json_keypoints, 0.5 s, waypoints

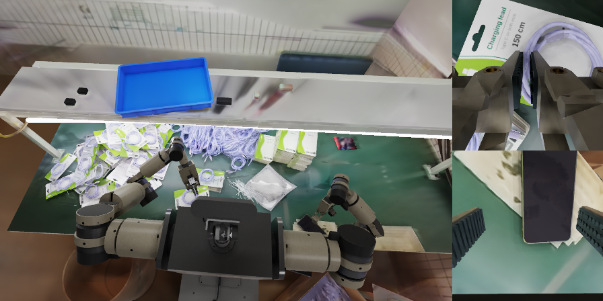R 207 -474 79, -26 -3 -97, -68 72 16, 76. L 290 160 89, -41 -24 -88, -52 85 1, 6. Camera -107 -5 1242, 50 2 -87, 7 -100 2
{"right": {"points": [238.2, -471.0, 194.4, 239.6, -508.8, 70.9, 175.0, -440.1, 86.1]}, "left": {"points": [340.0, 189.1, 194.0, 283.6, 170.9, 88.8, 297.2, 148.8, 88.5]}}

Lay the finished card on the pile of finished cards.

{"right": {"points": [238.5, -471.2, 194.5, 239.9, -509.2, 71.0, 175.2, -440.5, 86.1]}, "left": {"points": [363.8, 241.3, 221.0, 340.0, 197.6, 111.4, 359.1, 191.6, 111.5]}}
